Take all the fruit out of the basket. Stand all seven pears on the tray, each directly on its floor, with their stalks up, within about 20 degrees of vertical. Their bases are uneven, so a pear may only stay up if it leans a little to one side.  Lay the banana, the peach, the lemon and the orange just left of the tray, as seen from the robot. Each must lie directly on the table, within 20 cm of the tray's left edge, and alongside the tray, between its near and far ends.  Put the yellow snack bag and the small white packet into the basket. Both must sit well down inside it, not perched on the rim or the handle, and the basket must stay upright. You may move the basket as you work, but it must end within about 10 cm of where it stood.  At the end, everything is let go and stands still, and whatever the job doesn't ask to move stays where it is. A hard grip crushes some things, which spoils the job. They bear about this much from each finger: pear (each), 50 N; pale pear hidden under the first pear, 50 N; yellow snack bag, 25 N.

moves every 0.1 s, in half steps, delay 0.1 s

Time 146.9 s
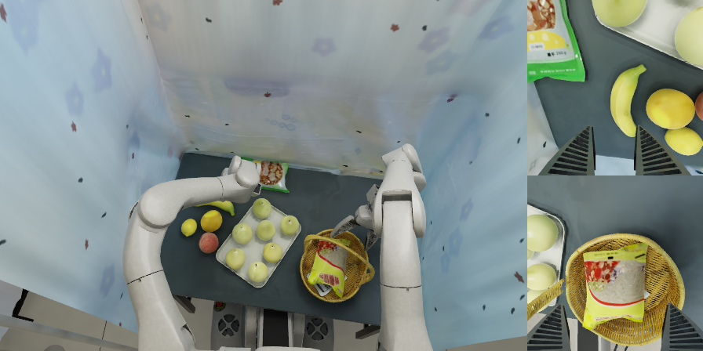C561 R577806352464589472592529474119e586682324 L466811404470592527475520405051e448683331

hold
hold
hold
hold
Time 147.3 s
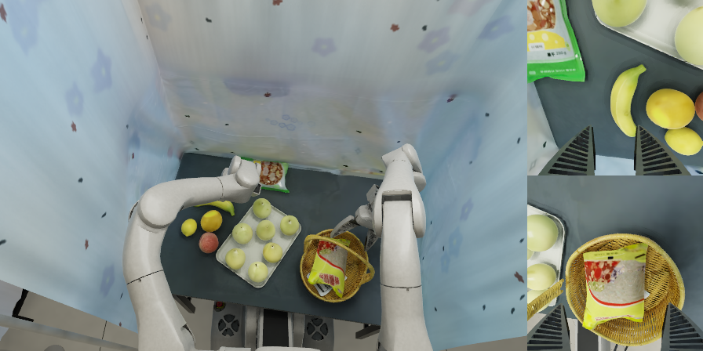C561 R577806352464589472592529474119e586682324 L466811404470592527475520405051e448683331

done
